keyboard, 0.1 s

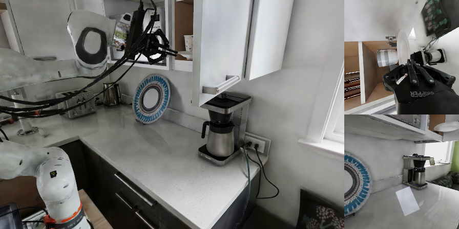R 6 46 746, 92 30 26, -29 95 -6, 2. Camera 643, -1 36 93, 100 2 0

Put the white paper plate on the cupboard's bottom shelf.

> d12 f3 w6 q2 x2
